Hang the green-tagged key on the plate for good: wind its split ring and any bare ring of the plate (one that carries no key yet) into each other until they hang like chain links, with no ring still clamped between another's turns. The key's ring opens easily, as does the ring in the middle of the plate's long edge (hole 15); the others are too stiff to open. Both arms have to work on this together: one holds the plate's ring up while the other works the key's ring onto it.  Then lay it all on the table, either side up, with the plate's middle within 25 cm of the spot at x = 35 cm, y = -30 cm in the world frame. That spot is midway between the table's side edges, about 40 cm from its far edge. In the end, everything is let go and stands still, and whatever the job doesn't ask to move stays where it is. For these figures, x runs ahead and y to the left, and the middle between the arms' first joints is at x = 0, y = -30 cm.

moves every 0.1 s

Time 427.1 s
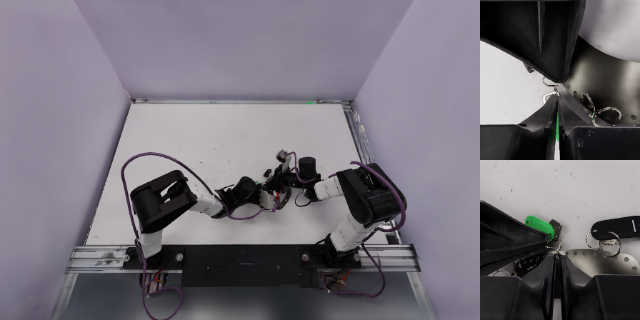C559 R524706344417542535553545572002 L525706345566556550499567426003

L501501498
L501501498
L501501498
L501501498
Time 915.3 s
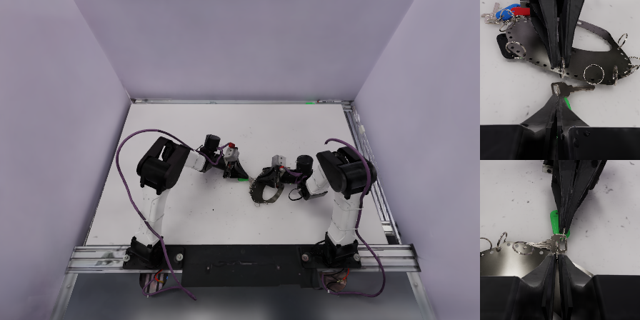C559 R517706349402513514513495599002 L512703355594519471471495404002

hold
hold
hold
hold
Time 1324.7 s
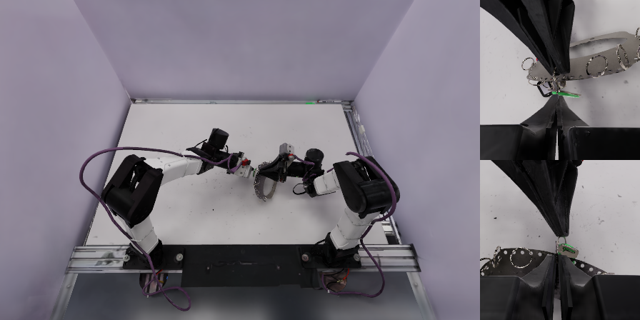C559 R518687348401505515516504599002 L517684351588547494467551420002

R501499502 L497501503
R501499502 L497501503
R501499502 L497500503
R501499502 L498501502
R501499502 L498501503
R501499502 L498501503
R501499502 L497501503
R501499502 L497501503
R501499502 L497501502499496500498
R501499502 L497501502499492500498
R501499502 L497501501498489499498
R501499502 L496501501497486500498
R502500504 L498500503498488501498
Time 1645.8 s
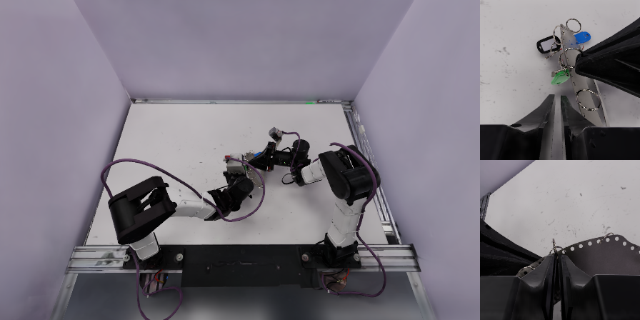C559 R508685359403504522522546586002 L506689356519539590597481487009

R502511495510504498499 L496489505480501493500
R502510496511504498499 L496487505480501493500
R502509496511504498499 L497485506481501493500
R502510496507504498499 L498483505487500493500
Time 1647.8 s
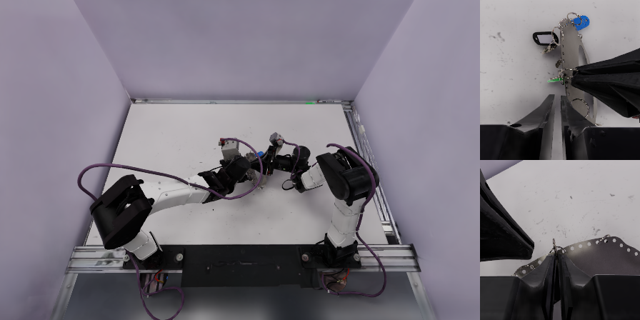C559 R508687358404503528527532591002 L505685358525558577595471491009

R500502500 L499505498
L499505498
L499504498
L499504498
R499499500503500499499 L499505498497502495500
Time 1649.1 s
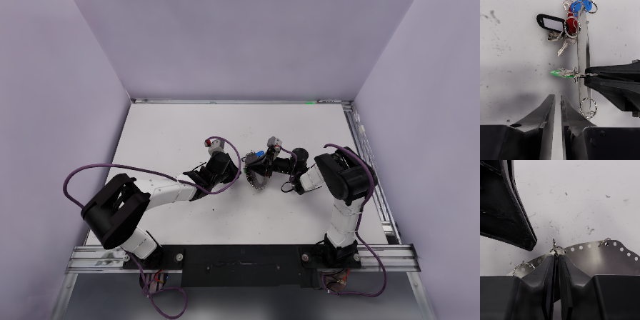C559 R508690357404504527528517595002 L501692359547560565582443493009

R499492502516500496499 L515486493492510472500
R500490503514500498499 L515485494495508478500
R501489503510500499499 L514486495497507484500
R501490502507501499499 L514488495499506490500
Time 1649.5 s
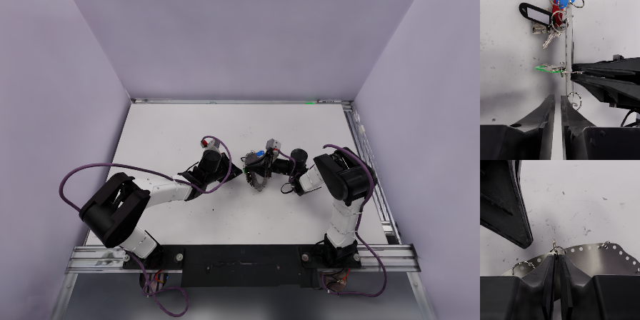C559 R507691357404505527528509596002 L502690359558555560572431494009

R500489502506501500499 L511491495499505493500
R500489502506501500499 L507494496499503495500
R500490501505500500499 L506495497499503496500
R500494500 L504496498499502497500
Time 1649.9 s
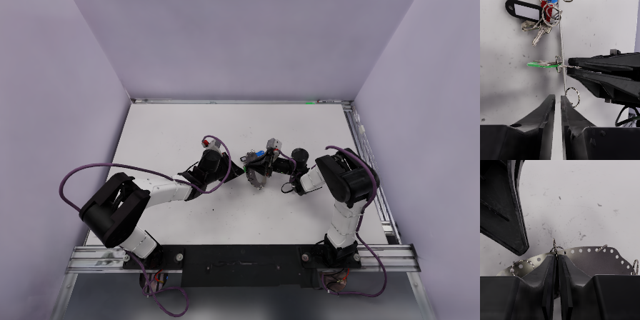C559 R507689358404503528529504596002 L504688358563552558568427492009

L503498498
R499502499
R500503499
R500503499
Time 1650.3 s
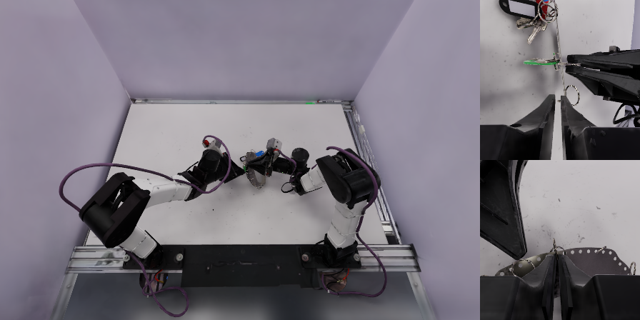C559 R507688358404503528528502596002 L505688357564552557567426491009

R500503499
R500502499
R500502499
R500502499
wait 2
L500502504498499504500
L500503506496498508500
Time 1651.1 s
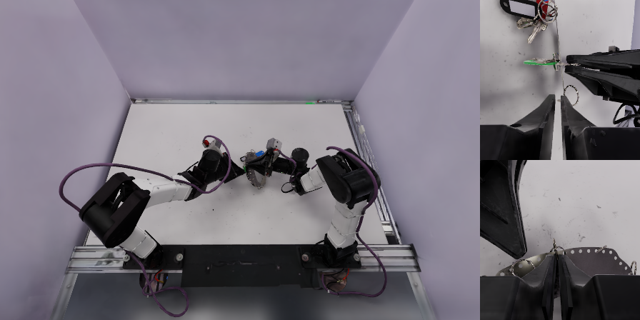C559 R507688358404503528528503596002 L505688357564552556567427492009

L500505509495498512500
L500505511494497515500
L500510508495498513500
L500514504496499511500
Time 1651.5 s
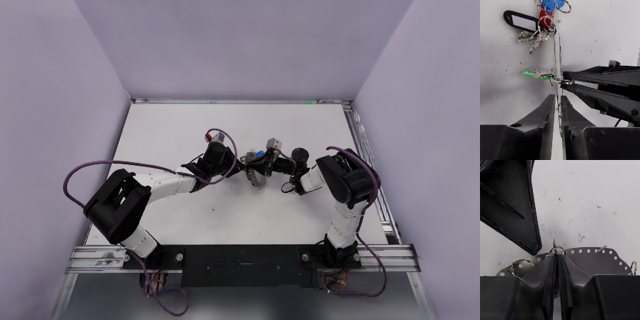C559 R507688358404503528528503596002 L505687362558559557573431497009

L498515501497500508500
L501512502498501506500
L503510504499501505500
L503509504499501505500
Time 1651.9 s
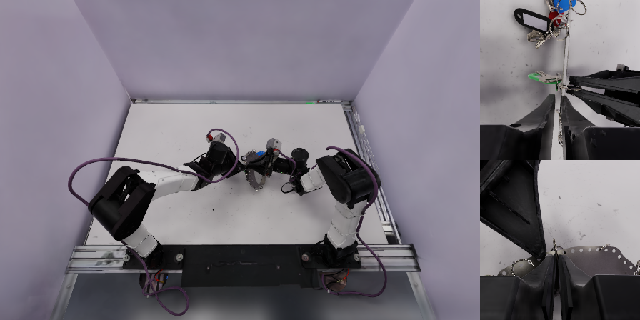C559 R508689358404504529529504596002 L506690363557561555574433498009

L502508502499501505500
L501506500500501505500
L500506500500501504500
L500506500500501504500
R499498500 L499506500500501504500
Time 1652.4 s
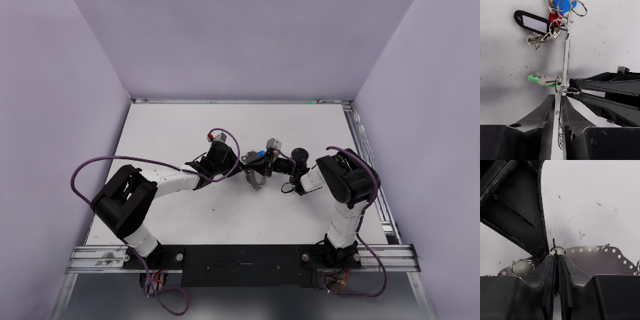C559 R508689358404504529529504596002 L506690363556561555574433498009

R499498500 L499505500500501504500
R499498500 L499504499500500504500
R499498500 L499504499499500503500
R500498500 L498504498
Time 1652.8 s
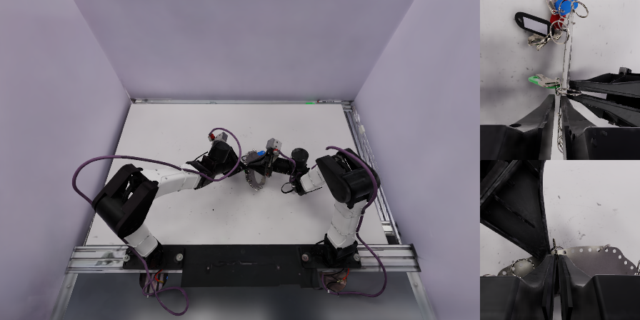C559 R508689358404504529529504596002 L506691364555562555576435497009

R500498500 L498504498
R500498500 L498504498
R500498500 L498503498
R500498500 L498504498
R500498500 L498503498
R500498500 L498503498
R500498500 L498503498
R500498500 L497499497
R500498500 L497495495
R500498500 L494492494
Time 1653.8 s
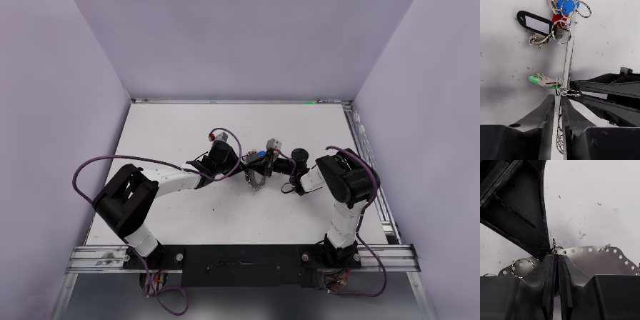C559 R507689358404504528528504596002 L506691363555563555576436497010

R500498501 L491489492
R500498502 L489491494
R501499503 L489494495
R501501504 L490498495
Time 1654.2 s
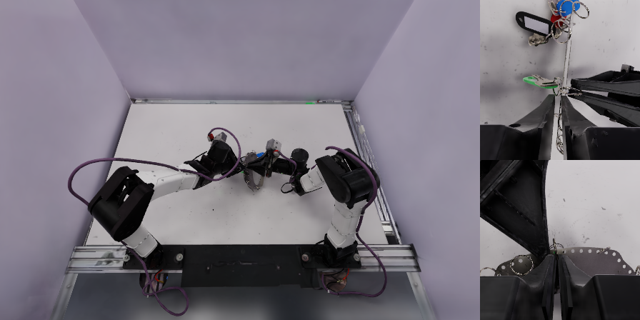C559 R507688356403503526526502597002 L505690362554564554577437498010

R502502504498503500499 L490500496
R502502504498502500499 L491500496
R502502504 L492499497
R502502504 L493499497
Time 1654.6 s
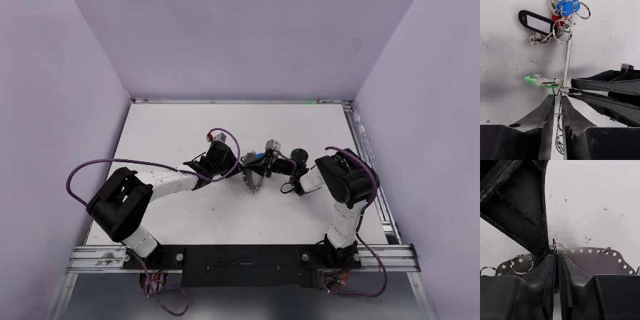C559 R506688356403503525525503597002 L505690361554564555577436498010

R502502504 L493499497
R501502504 L493499497
R501501504 L493500498
R501501504 L495499499
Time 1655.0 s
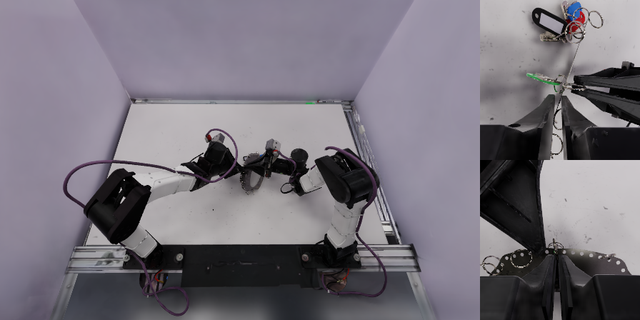C559 R506688356403503526526504596002 L503690361555563554577436497010

R501501503 L498500500
R501500502
hold
hold
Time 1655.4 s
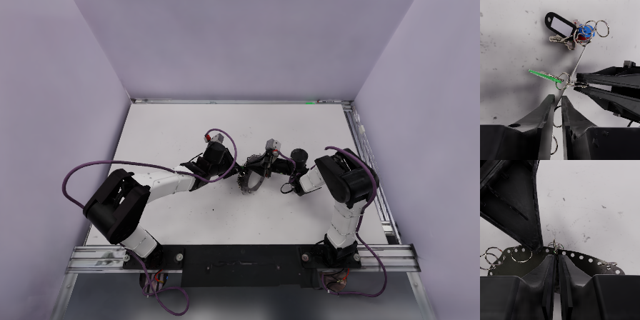C559 R506689357404503527527504596002 L502690361555564554577436497010

hold
hold
hold
hold
hold
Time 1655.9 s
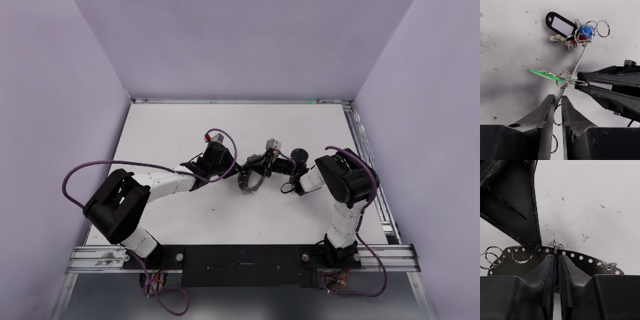C559 R507689357404503527527504596002 L502690361555564554577436497010

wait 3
L498494500
L495489500
L494489500501503506500
L494490502502507511500
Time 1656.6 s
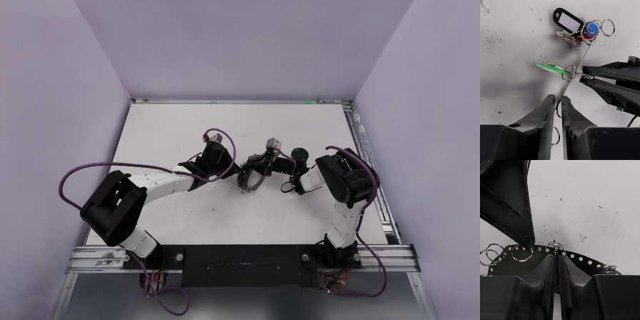C559 R507688358404503528528504596002 L501690360553566553579438498010

R499501497 L497491504503511516500
R498501497 L499490507504512518500
R498501497 L499492508505513520500
R498501497 L499497508504514521500
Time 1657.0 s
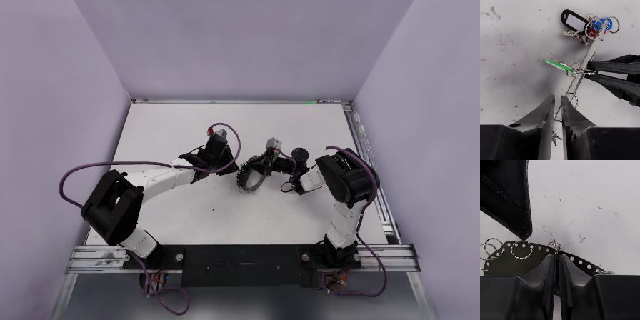C559 R507688358404503528528504596002 L499688360546574548587452490010

R499502497 L500498507504514522500
R499502497 L500497507504514521500
R499502497 L503496505504511515500
R499502497 L505496504504508509500
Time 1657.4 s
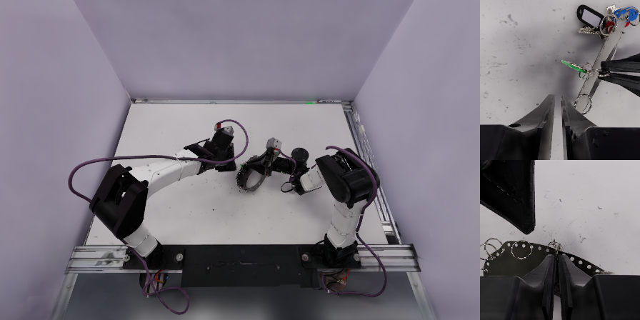C559 R507688358404503528528504596002 L497688361536582544593470480010

R500502497 L506496504503505504500
R500502498 L509494506504504501500
R500502498 L512492508504503499500
R500502498 L513491510505502498500
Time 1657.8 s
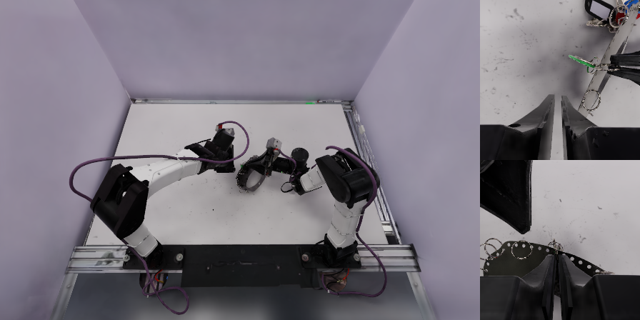C559 R507688358404503528528504596002 L496689360534584543594473478010

R500502498 L512491509504502497500
R501502498 L509494507504501498500
R500502499 L506495505503501498500
R501502499 L505496504
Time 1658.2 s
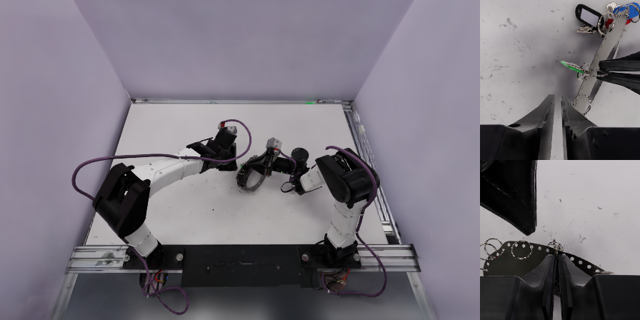C559 R507688358404503528528504596002 L498688362535582545593473476010

R500502499 L503498503
R500502499 L502499502
R500502499
hold
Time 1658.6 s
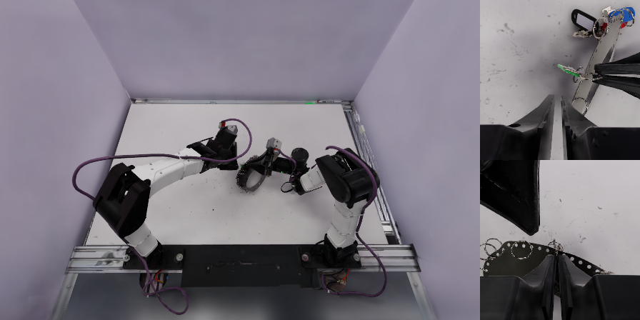C559 R507688358404503528528504596002 L499687362536581546593473475010

hold
hold
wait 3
L500503499500500502500
L501506499500501504500
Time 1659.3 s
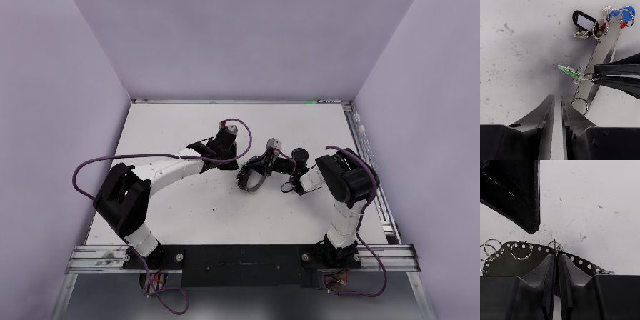C559 R507688358404503528528504596002 L499687362536581546593473475010

L502509500501502506500
L503510500501502507500
L501510500501502508500
L500509500502502508500
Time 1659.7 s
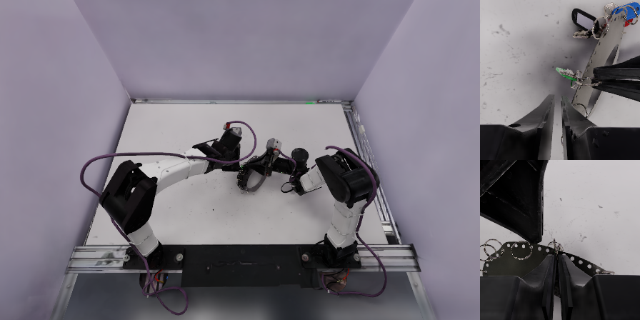C559 R507688358404503528528504596002 L501690362534583545593477473010

L500506500501501507500
L501504498501500505500
L503501498500500504500
L503500497
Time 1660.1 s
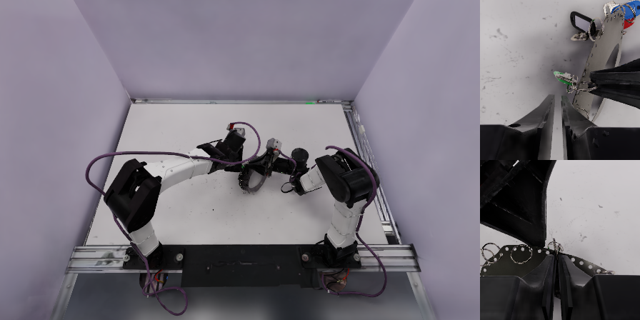C559 R507689358404503528528504596002 L503691363532583546594481471010

L504500497
L504501496
L501502496
L500502496
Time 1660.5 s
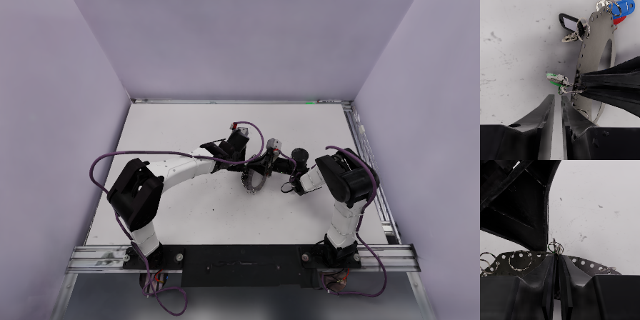C559 R507689358404503528528504596002 L505690363531583547593482469010

L497503496
L497503497498498501500
L497502497
L497502497
L497502497
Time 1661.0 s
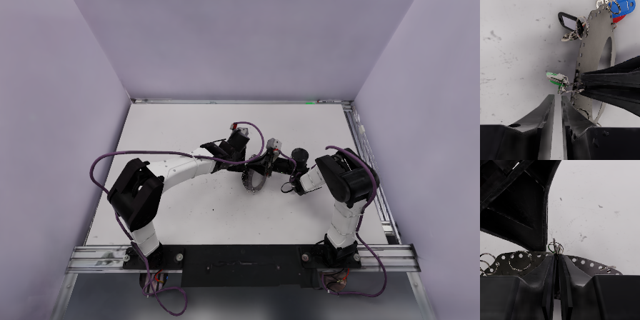C559 R507689358404503528528504596002 L505690363531583546594482470010

L498502497
L498501498
hold
hold
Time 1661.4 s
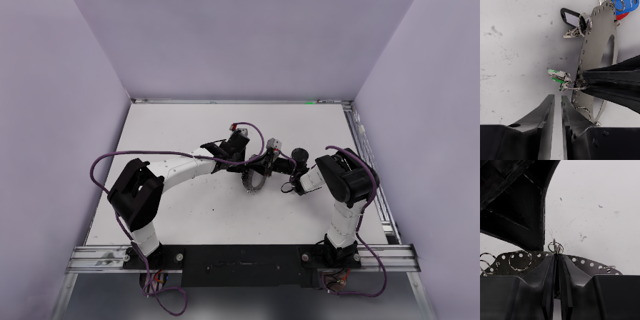C559 R507689358404503528528504596002 L504691362530584546594482471010

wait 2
L500499501501505501500
L501499501501510502500
L502499501501515503500
L502498501501518503500
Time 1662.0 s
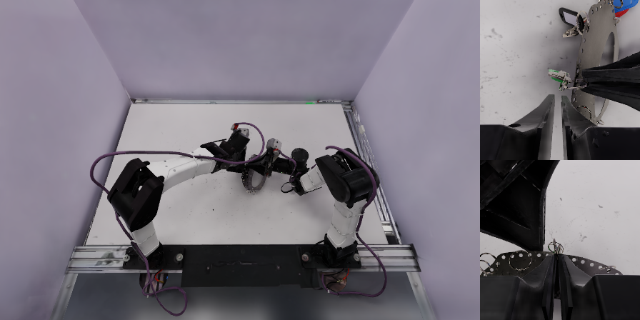C559 R507689358404503528528504596002 L505691362531584545593485466010

L504499502501516502500
L504500504500511501500
L502501505500507501500
L501500504499505500500
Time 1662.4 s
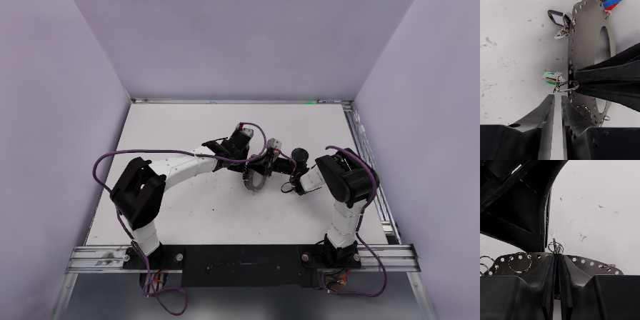C559 R507689358404503528528504596002 L506691362533584543590487458010

L500500503499504499500
L500499502499503499500
L500499503499503499500
L500499503
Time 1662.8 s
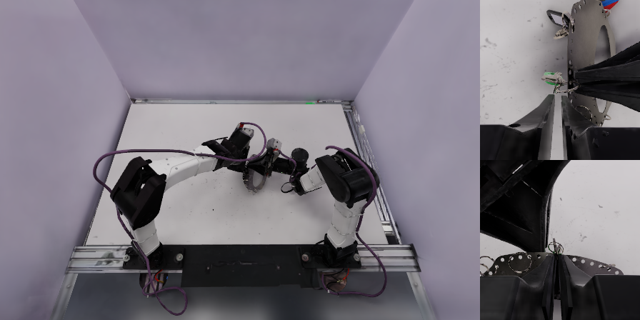C559 R507689358404503528528504596002 L506690362533585542589487456010

L500500502
hold
hold
hold
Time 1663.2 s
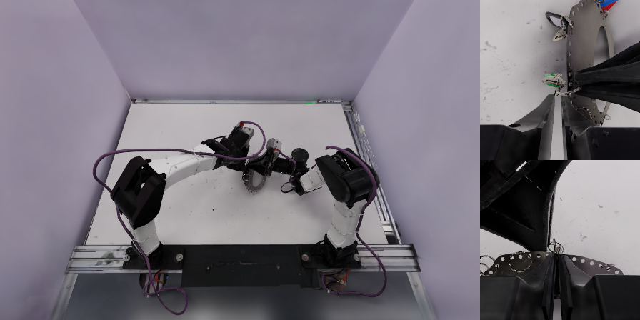C559 R507689358404503528528504596002 L506690363534585541588486455010

hold
L500501500
L499501500
hold
L499501501
hold
L499501502
L499500502
L500500502
L500499502
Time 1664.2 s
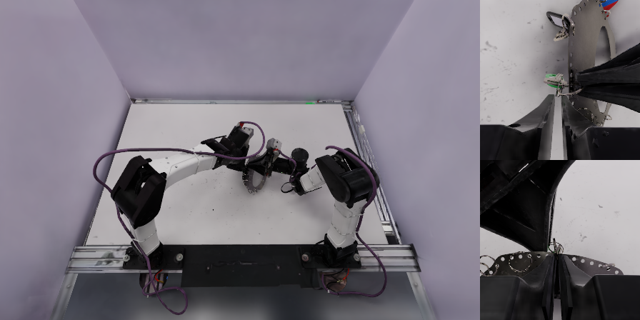C559 R507689358404503528528504596002 L506691363534585540588486455010

L501499502
L501499502
L501498502
L501498502
L501497502
L500498502
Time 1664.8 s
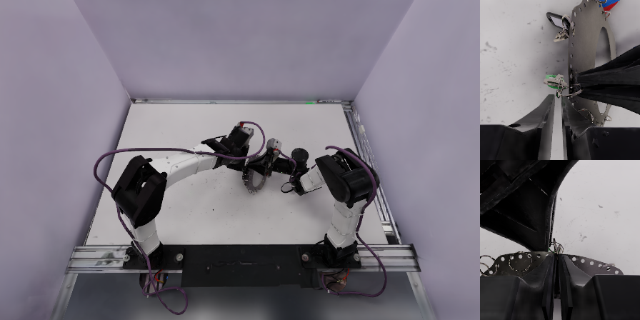C559 R507689358404503528528504596002 L506691363534585540588486455010

hold
hold
hold
hold
L500500499
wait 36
L500499500501500500490
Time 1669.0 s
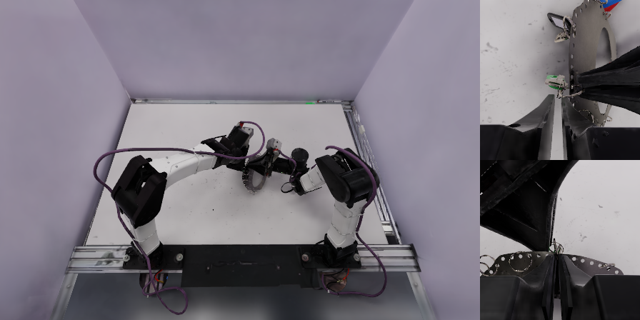C559 R507689358404503528528504596002 L506691363535585540588486455008

L501499500501500500490
L500499500501500500495
hold
hold
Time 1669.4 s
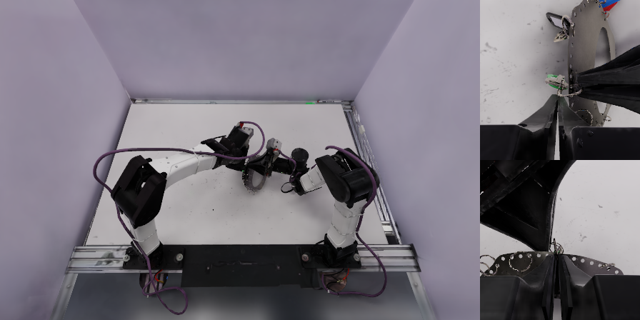C559 R507689358404503528528504596002 L506691363535585540588485455003

hold
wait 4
L499499500502499500497
L499499499504499499497
L499499499505498498497
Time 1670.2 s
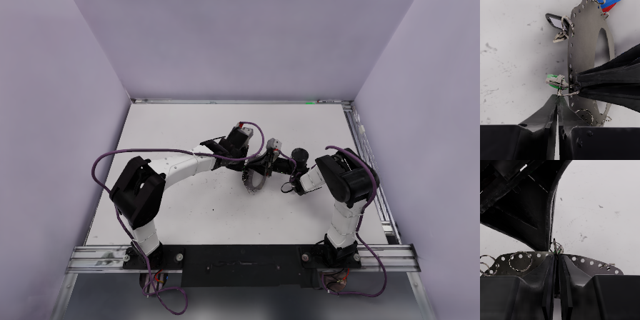C559 R507689357404503527527504596002 L506691363536583542588485454003

L499499499506498498497
L499500500506498498497
L500500500506498498497
L501500501505498498497
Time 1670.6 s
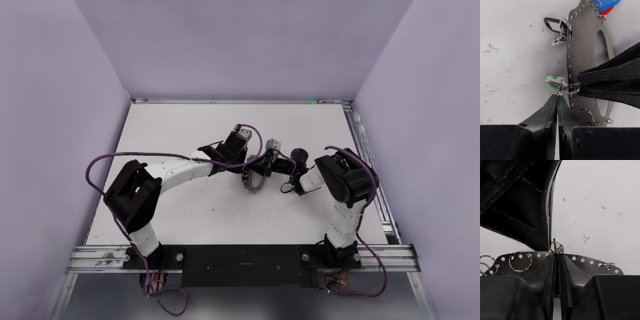C559 R507688357404503526526504596002 L505690362537580547588487454003

L501500501503498499497
hold
hold
hold
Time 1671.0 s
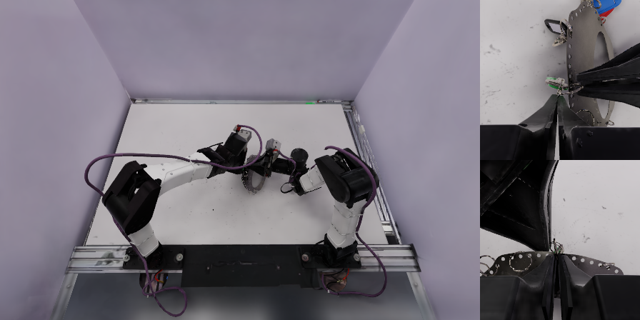C559 R507688357404503526526504596002 L505690362537579549588487455003

hold
L501500500501499499497
L500500499503499498497
L500500497504499498497
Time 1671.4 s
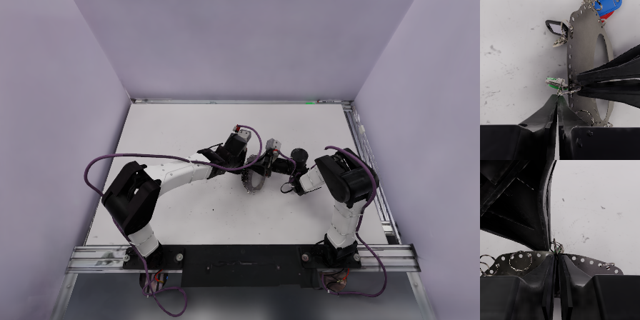C559 R507688357404503527527504596002 L505690362537578551589487456003

L500500496505499498497
L500500495504500498497
L499500495504500498497
L499500495
